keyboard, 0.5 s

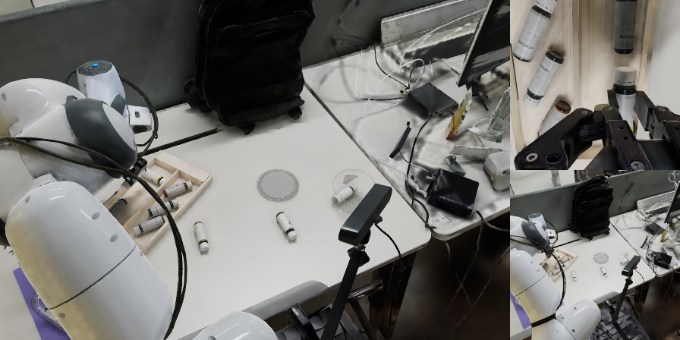R -320 915 791, 0 100 1, -85 0 52, 20. Camera 1002, 0 75 66, 100 0 0

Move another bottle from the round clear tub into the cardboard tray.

> f1 x10
